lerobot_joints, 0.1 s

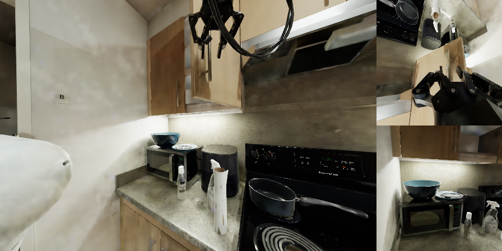R joints 25 -67 -41 -122 -12 115 -32, 356 -237 712, 77 29 -57, -35 94 0, 48. Camera 10 -298 483, 92 38 0, 38 -92 -2
{"j1.pos": 24.8, "j2.pos": -67.5, "j3.pos": -41.3, "j4.pos": -122.3, "j5.pos": -11.6, "j6.pos": 114.9, "j7.pos": -32.4, "grip.pos": 55}

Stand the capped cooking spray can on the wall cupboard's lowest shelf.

{"j1.pos": 12.7, "j2.pos": -70.0, "j3.pos": -32.9, "j4.pos": -133.9, "j5.pos": -12.7, "j6.pos": 117.8, "j7.pos": -21.9, "grip.pos": 55}
